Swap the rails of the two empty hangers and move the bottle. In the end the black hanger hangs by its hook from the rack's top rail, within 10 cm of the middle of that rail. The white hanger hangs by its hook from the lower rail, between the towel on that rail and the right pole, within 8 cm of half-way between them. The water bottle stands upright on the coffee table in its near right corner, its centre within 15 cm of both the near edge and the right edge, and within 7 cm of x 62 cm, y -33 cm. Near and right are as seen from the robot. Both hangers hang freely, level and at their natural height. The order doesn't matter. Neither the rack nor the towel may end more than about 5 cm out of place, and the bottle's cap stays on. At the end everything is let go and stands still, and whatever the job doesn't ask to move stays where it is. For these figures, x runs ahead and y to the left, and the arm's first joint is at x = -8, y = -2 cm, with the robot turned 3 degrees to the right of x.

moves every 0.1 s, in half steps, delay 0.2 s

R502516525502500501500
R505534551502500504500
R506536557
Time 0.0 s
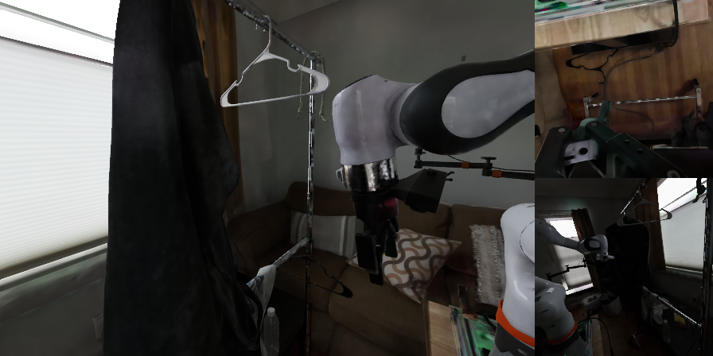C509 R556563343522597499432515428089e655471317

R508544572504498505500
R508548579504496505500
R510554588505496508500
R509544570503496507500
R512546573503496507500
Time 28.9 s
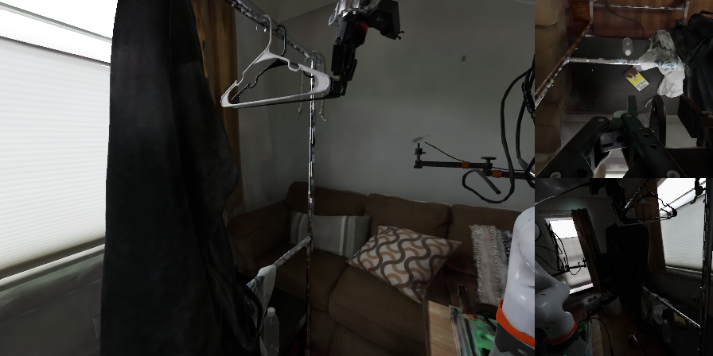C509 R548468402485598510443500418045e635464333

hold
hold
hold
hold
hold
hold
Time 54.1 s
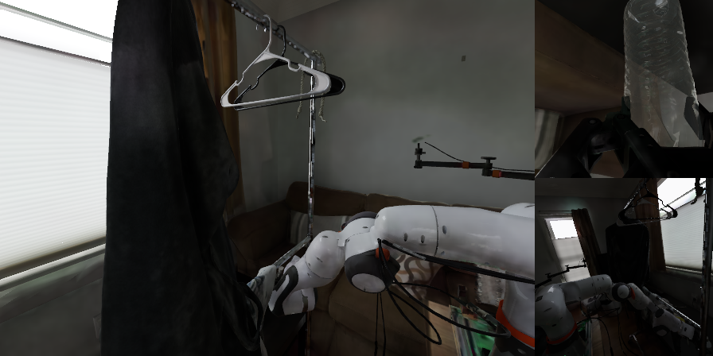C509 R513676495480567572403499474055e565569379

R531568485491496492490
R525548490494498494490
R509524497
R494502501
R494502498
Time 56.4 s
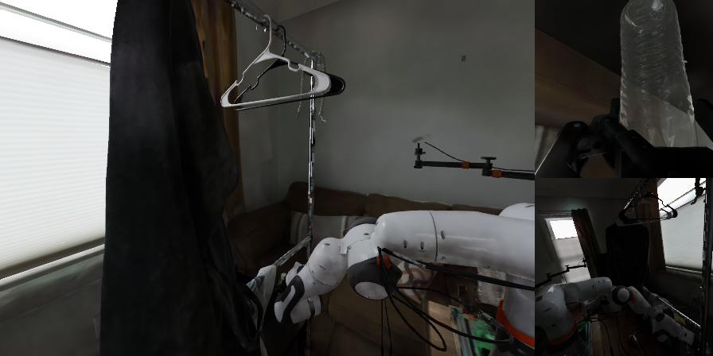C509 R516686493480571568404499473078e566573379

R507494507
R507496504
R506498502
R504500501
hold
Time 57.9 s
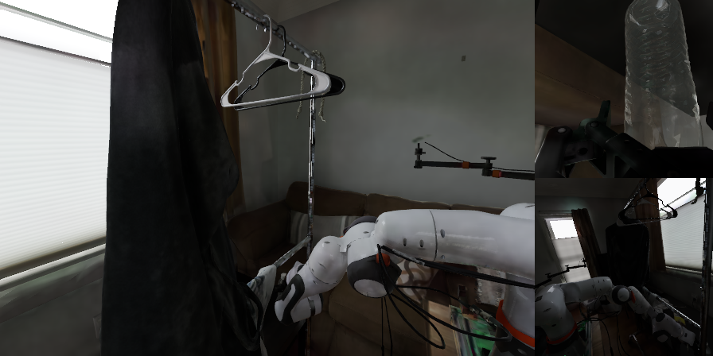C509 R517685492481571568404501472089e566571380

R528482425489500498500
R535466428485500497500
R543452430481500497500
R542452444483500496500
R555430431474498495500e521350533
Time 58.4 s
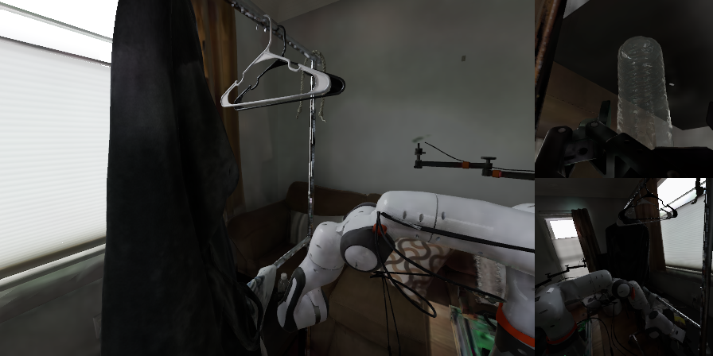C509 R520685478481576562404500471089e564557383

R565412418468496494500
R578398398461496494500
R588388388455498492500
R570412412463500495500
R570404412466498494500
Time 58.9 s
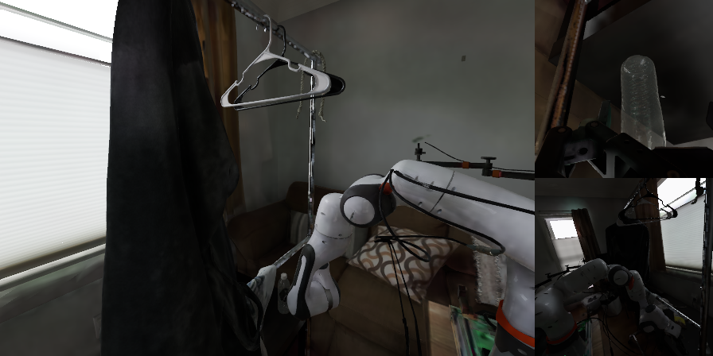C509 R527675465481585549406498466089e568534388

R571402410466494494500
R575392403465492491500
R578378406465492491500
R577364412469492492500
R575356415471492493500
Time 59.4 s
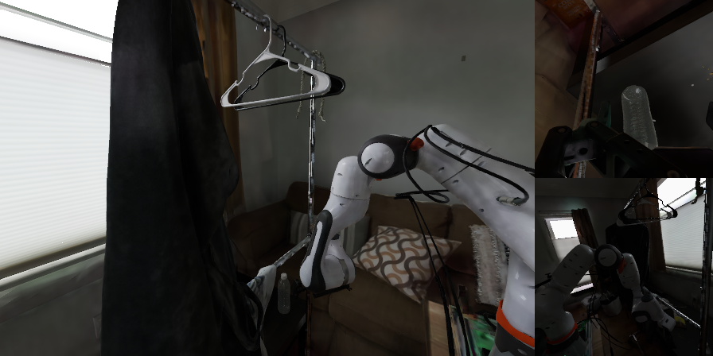C509 R537659448483594529407495463089e580507387

R571350420476492494500
R571348427481492492500
R569344438486492493500
R563342441489494495500
R555338445492496497500
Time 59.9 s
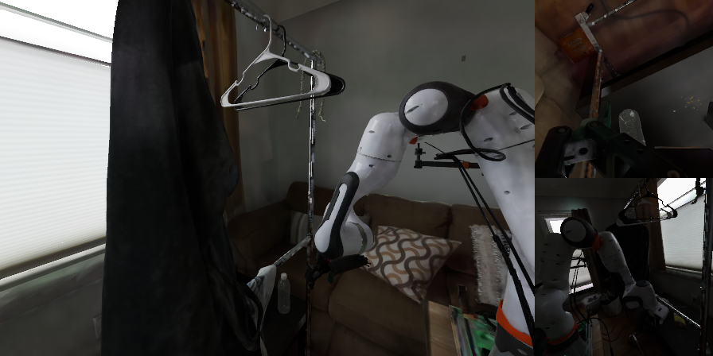C509 R549636433487598512411494455089e596482373

R552336450497498498500
R548332455500498500500
R543330459502500501500
R538326460501500503500
R534326463502500504500
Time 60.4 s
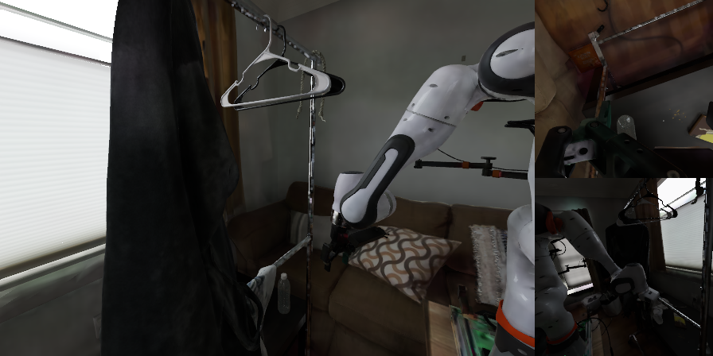C509 R560610422492599507415497447089e619467353

R532324466503500502500
R529324466505500503500
R525324466505500503500
R519324467505498503500
R514322468506498502471
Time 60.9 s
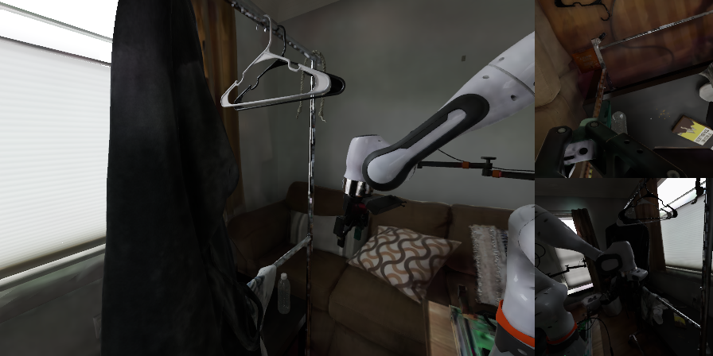C509 R566582412493600506419497441089e647466333

R507320471508498503471
R500318471506498502474
R494320470505498503485
R486320467504496505495
R476320463501496506500
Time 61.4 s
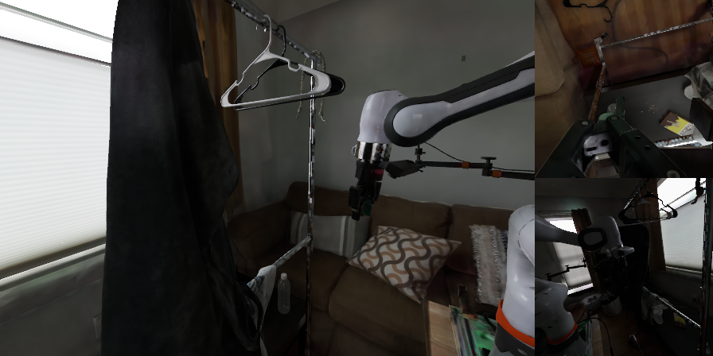C509 R570555402493599508423500436062e663473318

R474364474498498506500
R466364471497498505500
R463360466497496505500
R454342458497494505500
R456370469496496507500
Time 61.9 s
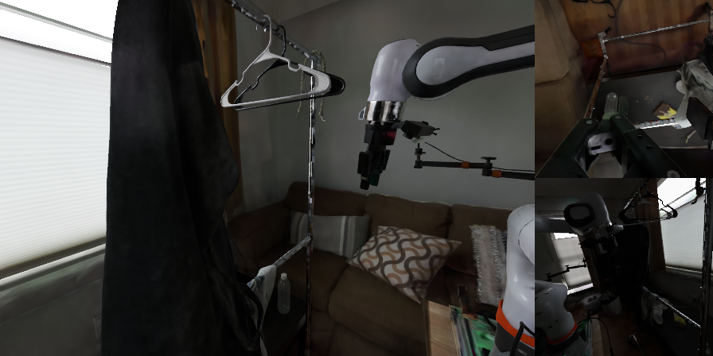C509 R570531395493599512426503433059e669477314

R454364465496496507500
R449360464494496506500
R442342457494494506500
R446372469494496506500
R438366471494496506500
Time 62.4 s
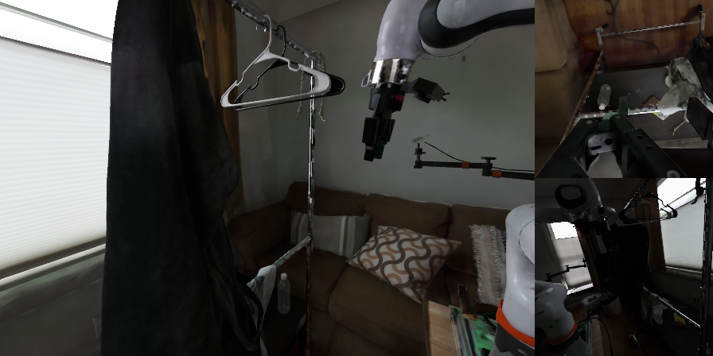C509 R567510387492599513430503429059e668477315

R431360474494496506500
R422348477492496505500
R431378486492498505500
R424380491492500505500
R416382500492500505500
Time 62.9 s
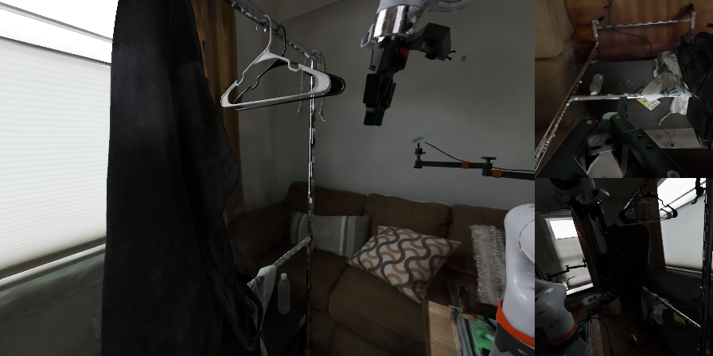C509 R562489381489598514434504425059e662473318

R408370502492498505500
R398364510492498505500
R393362518491498503500
R389370528491500503500
R386378535491500503500
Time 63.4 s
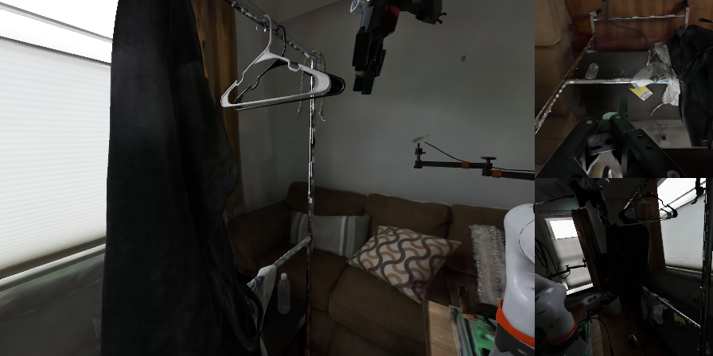C509 R553471380489598514436504423059e649467326

R405412531491502503500
R426442526493502503500
R446464517495504504500
R462474511497504505500
R472476506497504505500
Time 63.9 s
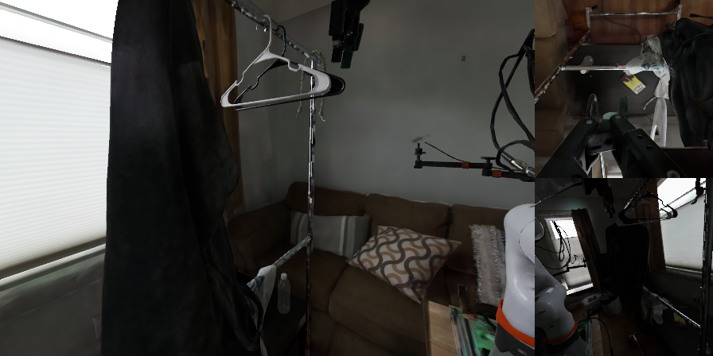C509 R542457383489599512438502421059e628464338

R476480504497504505500
R477482506498504506500
R480484506498502506500
R488482504500502507500
R496482499
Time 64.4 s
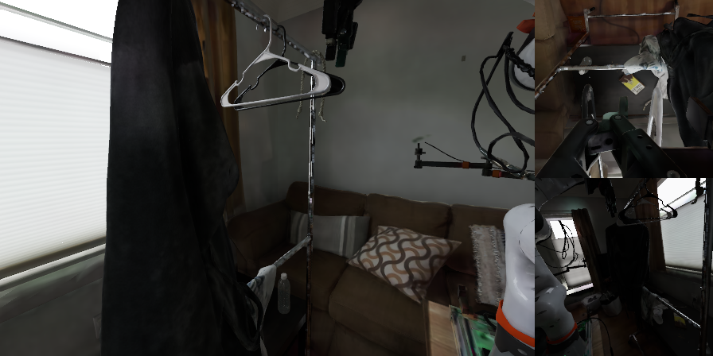C509 R539456384490599510437502422059e623465341

R502486497
R505492496
R505498496
R504504498
R506504499
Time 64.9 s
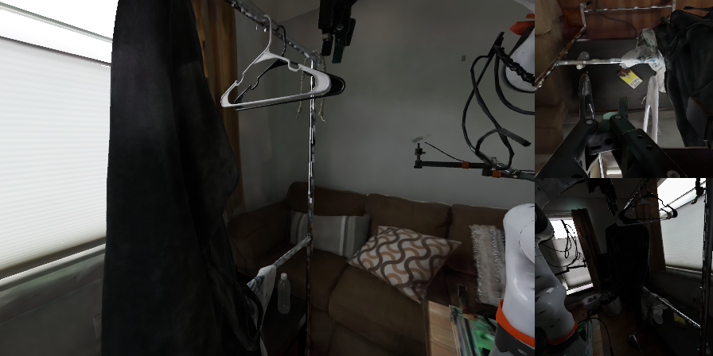C509 R537453384487599511436500423059e621465342

R504504501
R506504499
R504504498
R504506498
R503506499
R500504500
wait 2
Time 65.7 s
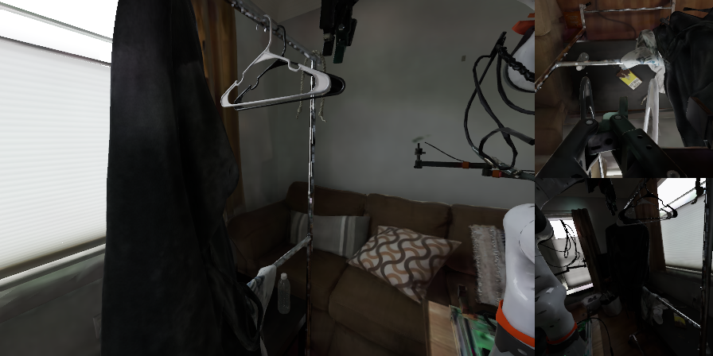C509 R538454384487599510436500423059e622465342

R496500502
R496498502
R496498502
R491518503
R486536507
R483552508
R487558506
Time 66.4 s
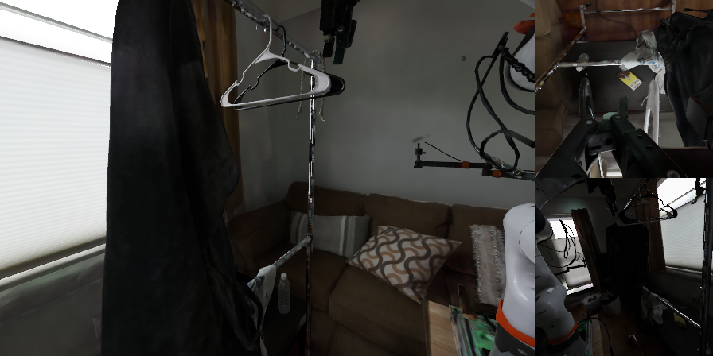C509 R538455384487599510436500423059e623465341

R491554503
R497540501
R500530500
R500524500502502501500
R497522501
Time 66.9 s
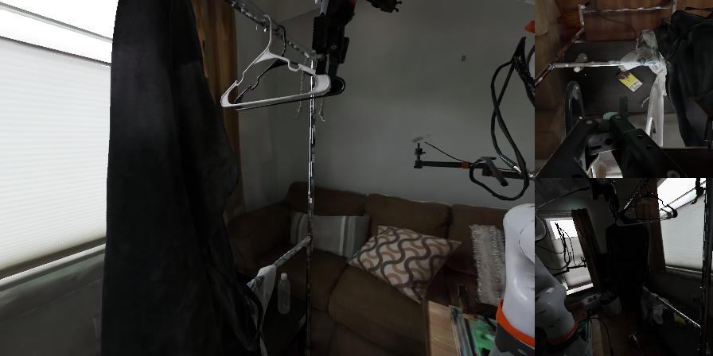C509 R535464386488599510436500423059e628464338

R494522501
R493520503
R493520503
R494516501
R494510501502502501460
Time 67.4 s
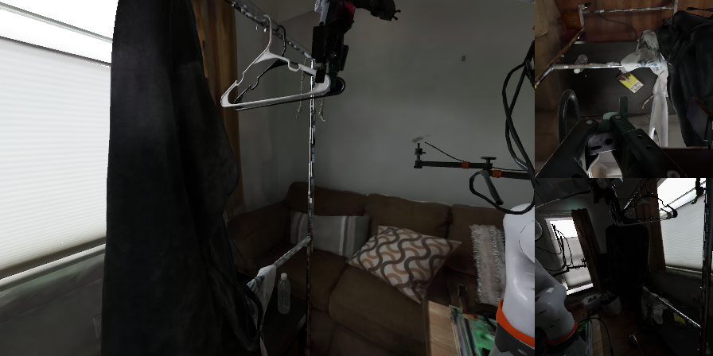C509 R534468386488599510436500423059e631464337

R496504499501502503460
R496500499501502503460
R496498499501502503460
R496498499502500501464
R496498499502500501474
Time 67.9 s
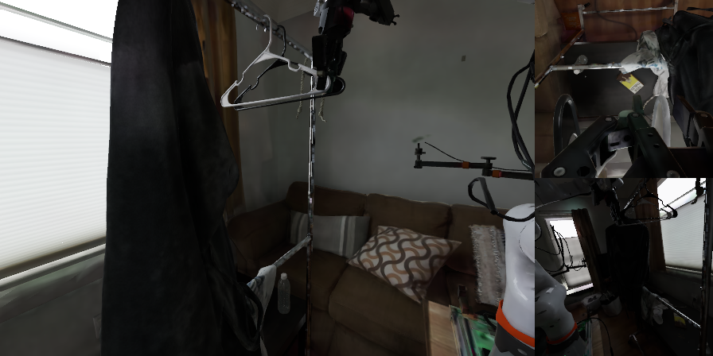C509 R534470386488599510436500423030e632464336

R496498499502500501485
R497498501500500500494
R498498499500500500494
R498498499500500500494
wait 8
R498470503
R495442504
R498432503
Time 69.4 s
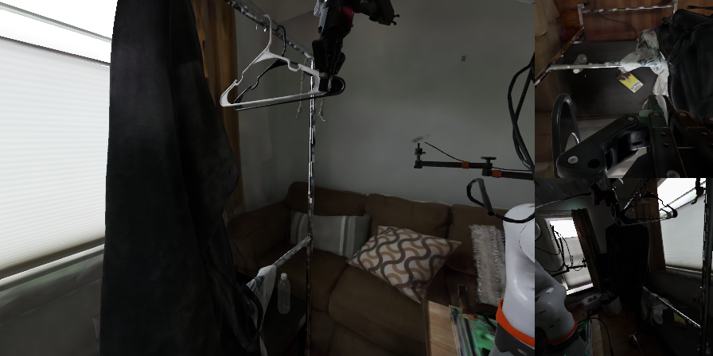C509 R534469386487599510436500423006e631464336

R498432503
R504448501
R509460497
R524476485501502496494
R539484473
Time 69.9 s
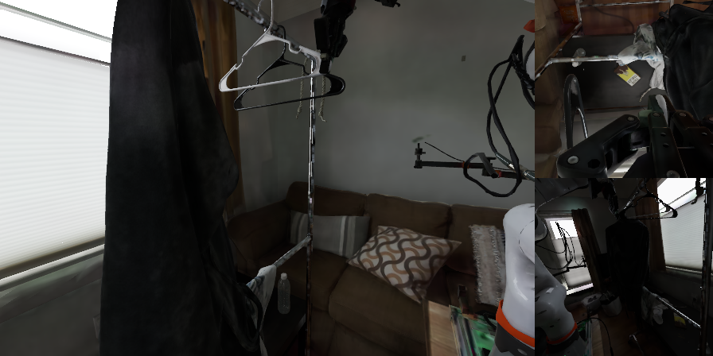C509 R534459385485598511436499423006e627464339

R559494457
R579500444
R578508446
R572540449
R560570456497502493494
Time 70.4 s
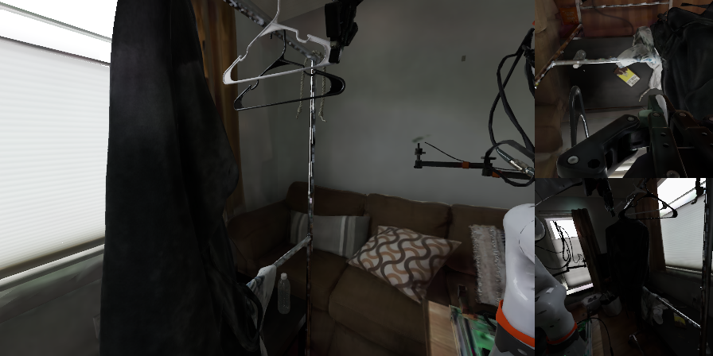C509 R539455380484598512436499423006e629464337

R546586463497504493494
R531602475499504494494
R519610482498506496494
R515618484498506496494
R514596490
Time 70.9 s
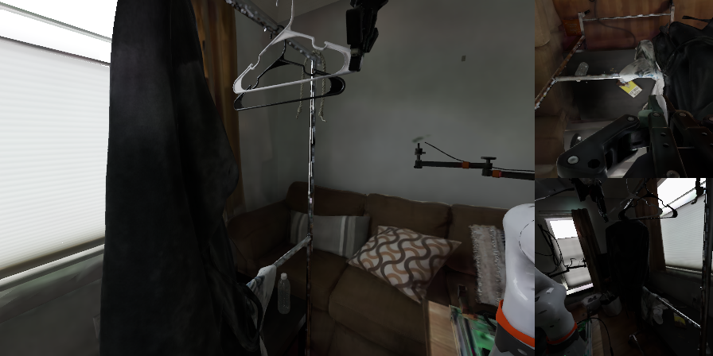C509 R547464373487599511435500424006e642465329

R515596488499506497494
R513598487499506497494
R512606486499508497494
R510588488
R512590489498508499494
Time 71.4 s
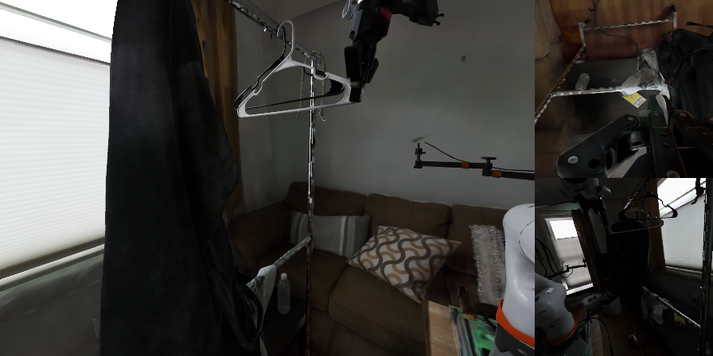C509 R548480371490599510432500427006e650467324

R512592489498508499494
R512602489498510499494
R511584490500508500494
R512586489500510500494
R512590489500512500494
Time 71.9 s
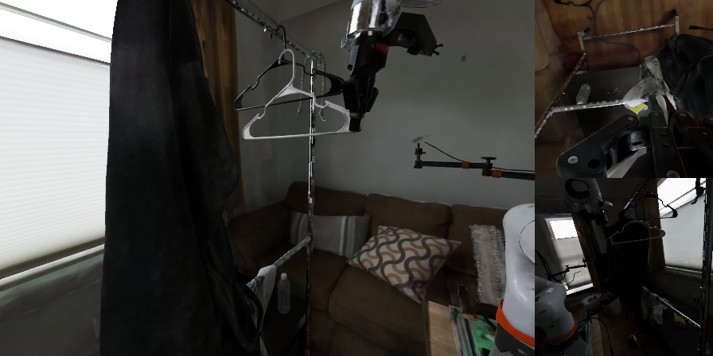C509 R548496369492599508428500430006e655470321

R510600488499514497494
R511582490499512497494
R510584492499514497494
R510588492500516500494
R510596492500520500494
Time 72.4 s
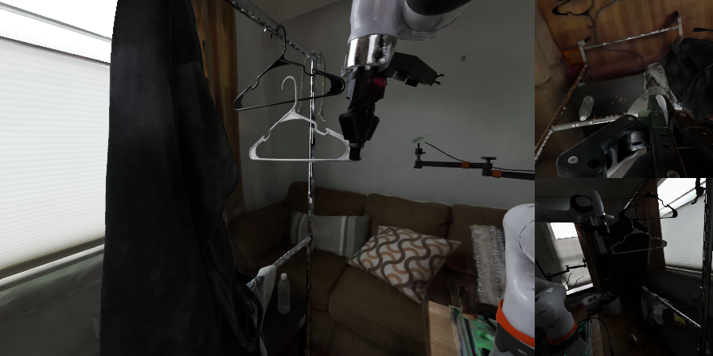C509 R548511367495600507423501436006e659471318

R512580496500516500494
R513582494500518500494
R512586496500520500494
R512596493498522499494
R510580495501518498494
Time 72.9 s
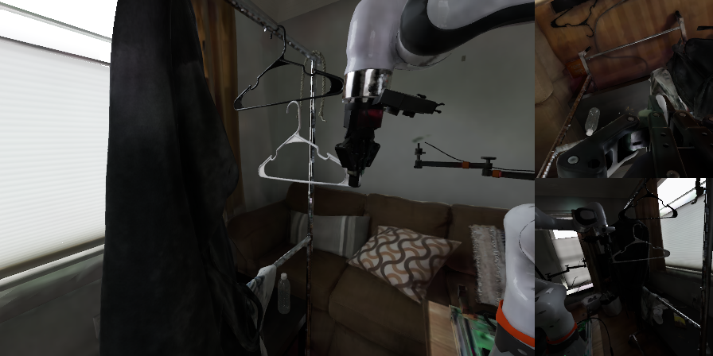C509 R547526366496600506417500444006e660473316

R510582495499520497494
R510584495500522500494
R509594494498526499494
R509576497500520500494
R509580497500522500494
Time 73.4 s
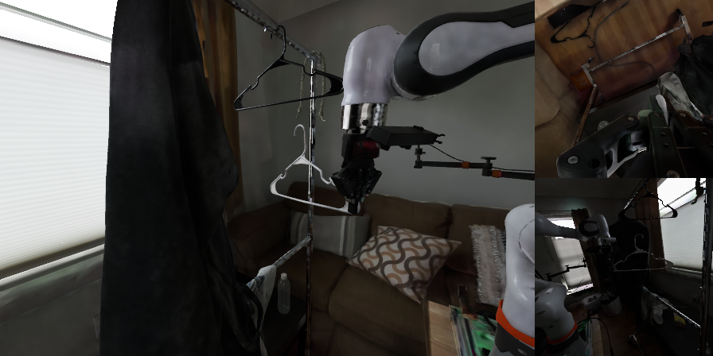C509 R547541364498600505410501456006e659473314

R508584495498526499494
R506594494498530499494
R507578497499524497494
R504582498499524497494
R504584498498526499494
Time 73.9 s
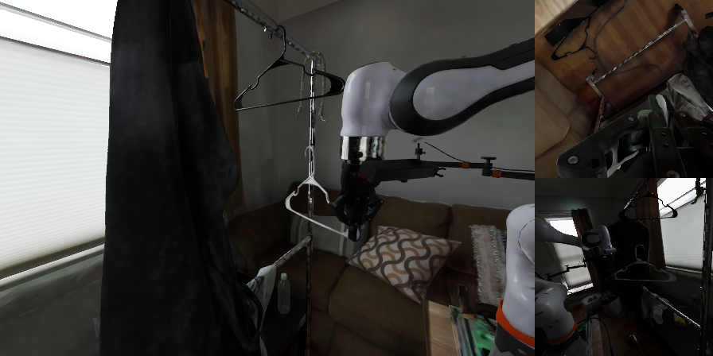C509 R548556362499600503404500471006e658473313

R502596497497530498494
R504576498497524498494
R506580499497522498494
R504584501497522498494
R504596501496524499494
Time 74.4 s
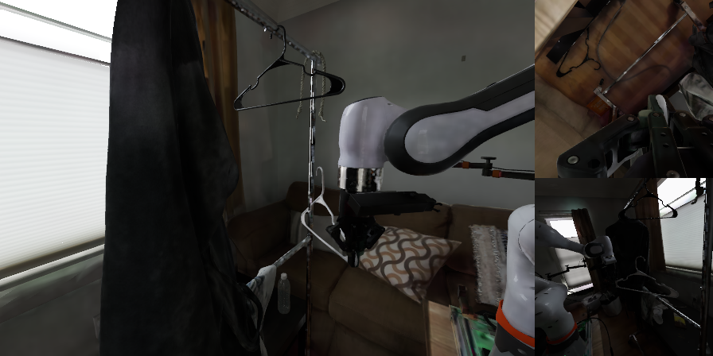C509 R547570361500600502401500487006e654471313

R506580502498518499494
R508584505497514498494
R507586507496514499494
R507596507496514499494
R508580505496510499494
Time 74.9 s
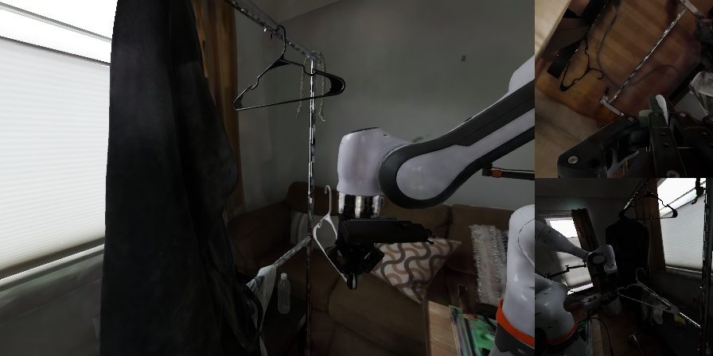C509 R547585362499600500400499500006e647469316

R511584509
R510586514494500501494
R512596518494498501494
R513580513494496501494
R516582520494486501494
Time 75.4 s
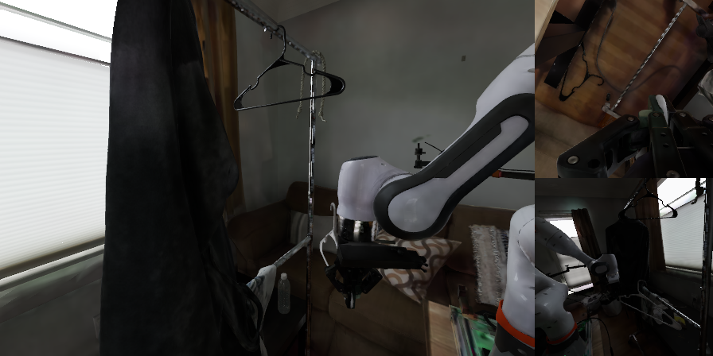C509 R548599364497600498400497507006e638466323

R514584526493478503494
R519590534493474503494
R517576528492478502494
R521578533493472500494
R523578539494466501494
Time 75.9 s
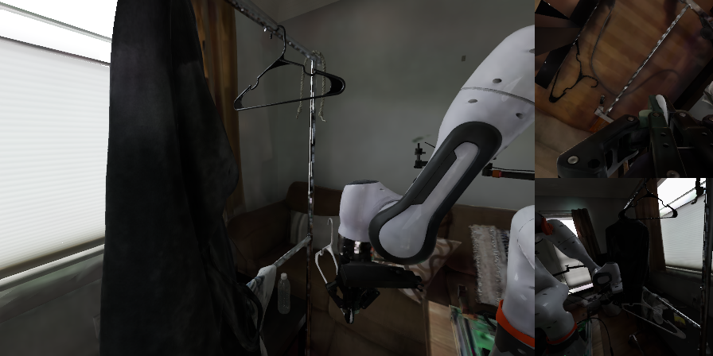C509 R550613368495600496400495500006e625465333

R524582547497462501494
R518564535497470501494
R519566541500468500494
R519566548503462499494
R521564552504460501494
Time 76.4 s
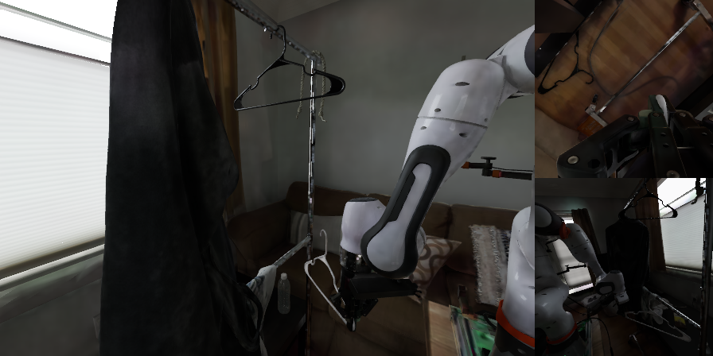C509 R555627376495600494402494484006e612467348

R527568561507456500494
R533570567510454499494
R528562559508458498494
R532562561510456499494
R532562564513454502494
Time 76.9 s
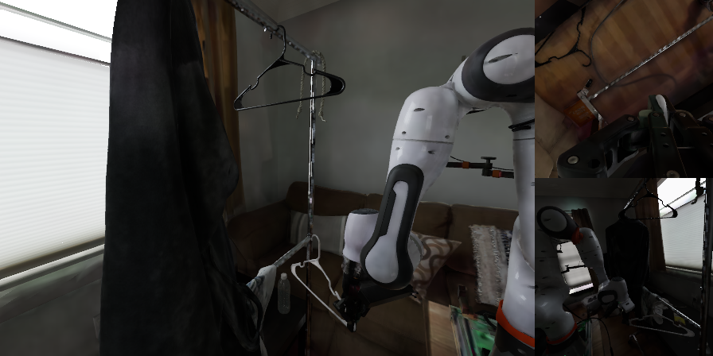C509 R559636385495600498407494465006e604472358

R526552555512458500494
R529552555512460500494
R525548550511460502494
R523544549511462502494
R521538540508468503494
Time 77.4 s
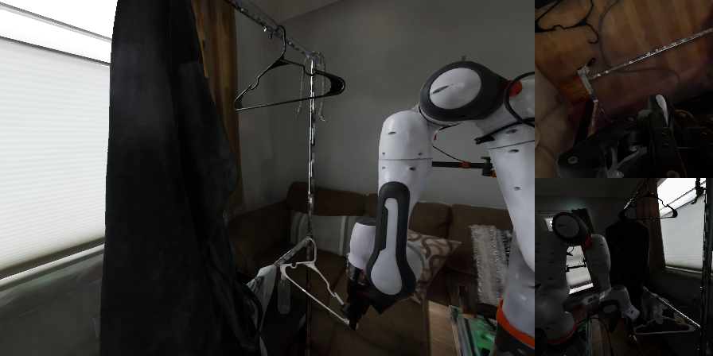C509 R565644395493600505416497446006e597478369

R519534536506472502494
R515528529506474502494
R512524525506476502494
R510522521504478501494
R508520517504480501494
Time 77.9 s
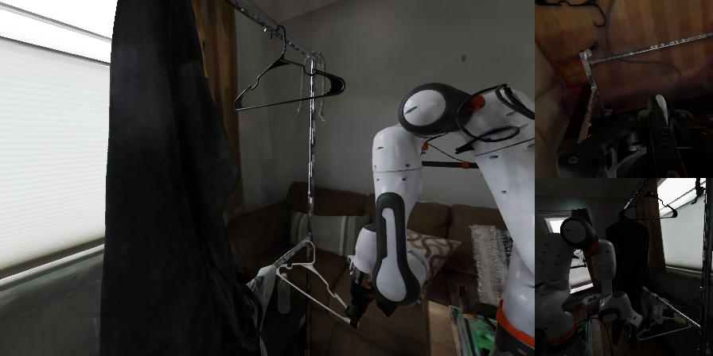C509 R569649402490599509424498435006e594484377

R508518517503480499494
R510518518503480502494
R509516515502482501494
R507512512502486501494
R506510506501488498494
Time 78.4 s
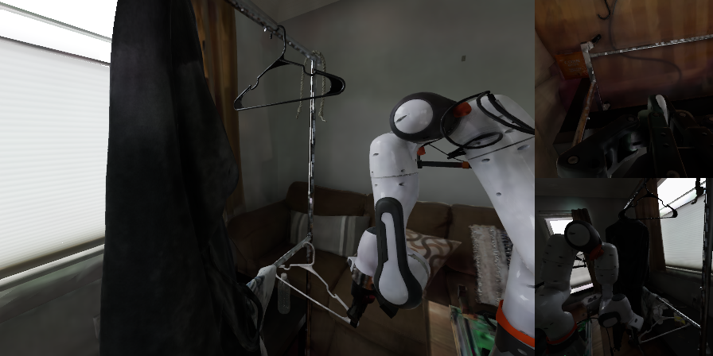C509 R570652405488599511428499430006e593487381

R502506504500488500494
R502504501500490500494
R502504501500490500494e496504502
R503504502501492498494
R503504502
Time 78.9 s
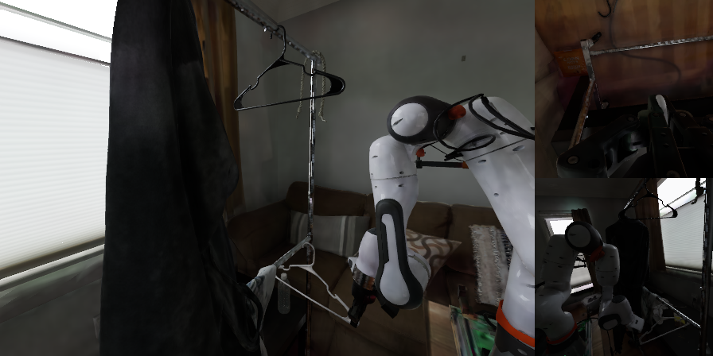C509 R570653406487599511431499428006e593489383

R497502498
R492502495
R493500496
hold
hold
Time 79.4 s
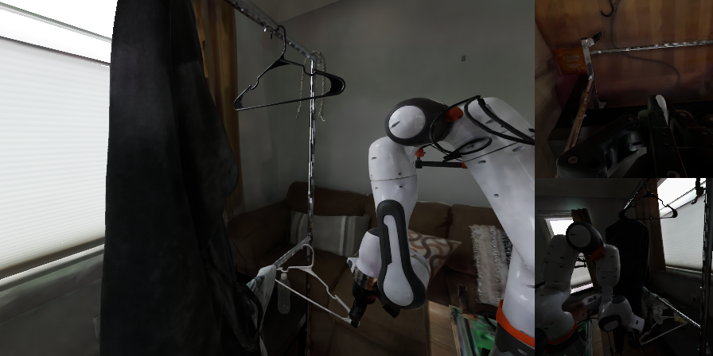C509 R571653406488599511433500426006e592489383

hold
hold
hold
hold
hold
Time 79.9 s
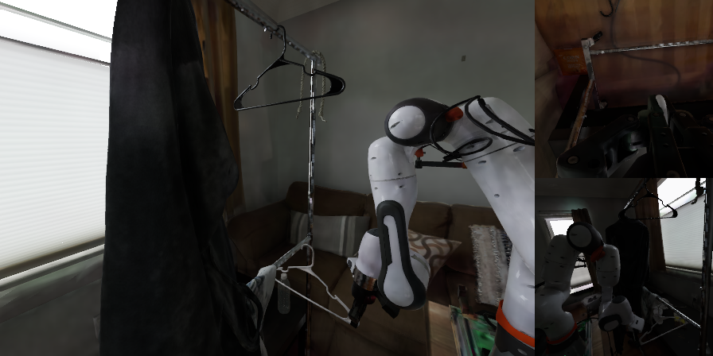C509 R571653406488599512433500426006e592489382

R482500517
R464502534
R446504550
R438510555
R452512538
R460512529
R468512520494500498494
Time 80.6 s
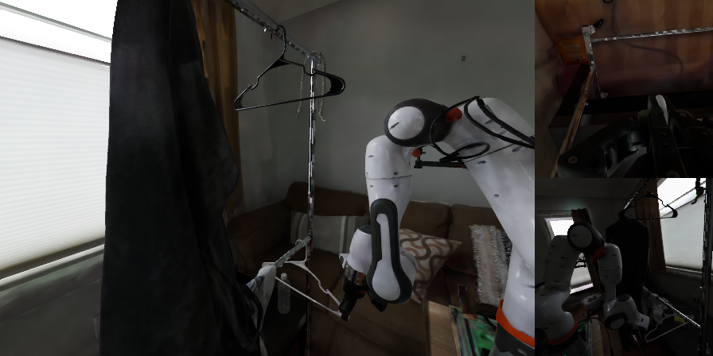C509 R564653414486598514433501426006e592490383

R473518516494500498494
R476524515494500498494
R486534507495502497494
R492540502495502497494
R498538496495500497494
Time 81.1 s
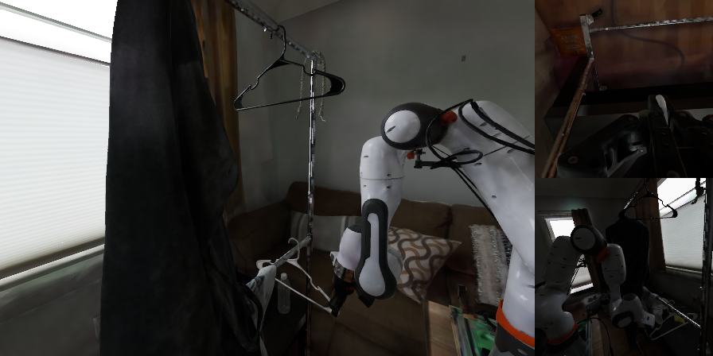C509 R558654419486598514433501426006e590492384

R499534494
R496530495
R496526495
R495526497
R495526497
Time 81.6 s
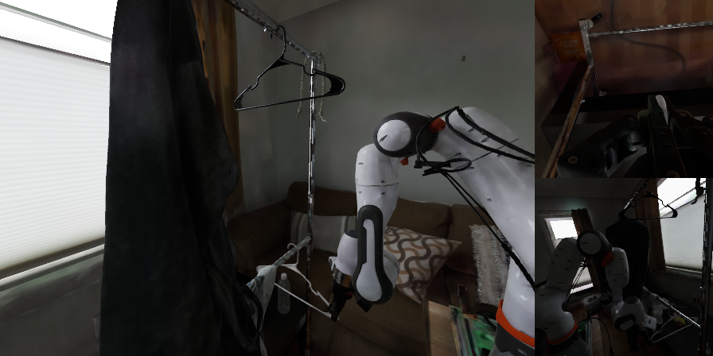C509 R558659419487598512433500426006e588496387

R495522497
R495516497
R495510497
R494506498
R494504498
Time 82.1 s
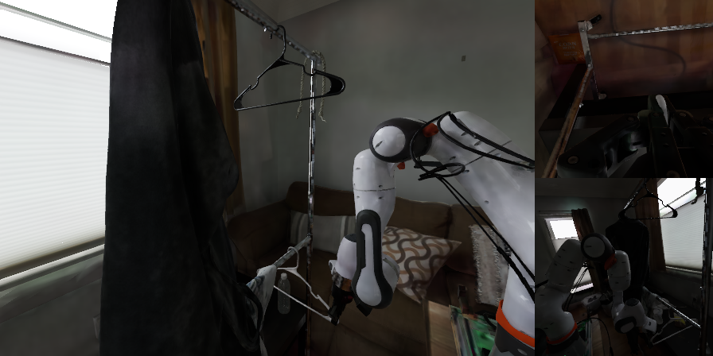C509 R558663419487599512433500426006e587499388

R495502497
R495502497
hold
hold
hold
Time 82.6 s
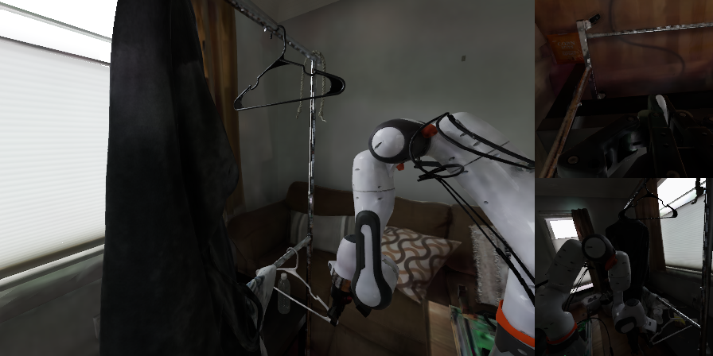C509 R557663418487598512433500426006e586500389

hold
R503500502500502500540
R502500501500502500540
R502500501500500500540
R503500499500500500537
